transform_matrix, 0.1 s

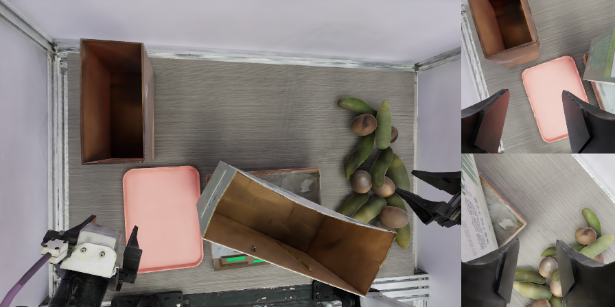R 389 -239 365, 55 56 -62, 74 -67 5, 45. L 332 317 374, 75 -22 -63, -28 -96 -1, 65. Camera 455 204 852, -1 -17 -99, 0 -99 17
right matrix: 0.385 0.741 0.550 0.389 0.488 -0.669 0.560 -0.239 0.783 0.053 -0.619 0.365; gripper: 0.045
left matrix: 0.602 -0.283 0.746 0.332 -0.182 -0.959 -0.216 0.317 0.777 -0.006 -0.629 0.374; gripper: 0.065

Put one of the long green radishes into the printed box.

right matrix: 0.444 0.742 0.503 0.385 0.508 -0.671 0.540 -0.262 0.738 0.016 -0.675 0.335; gripper: 0.053
left matrix: 0.606 -0.362 0.709 0.294 -0.226 -0.932 -0.283 0.297 0.763 0.011 -0.646 0.375
